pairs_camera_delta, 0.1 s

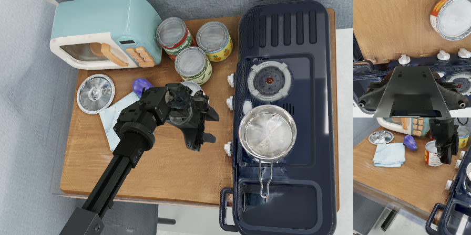R 57 18 677, 51 28 81, 18 -96 22, 28. Camera 742, -31 -28 -91

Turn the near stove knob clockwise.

position x=-4 y=-3 z=+17 rotation rx=-2.6 ry=+0.1 rz=-5.0 grip=+1
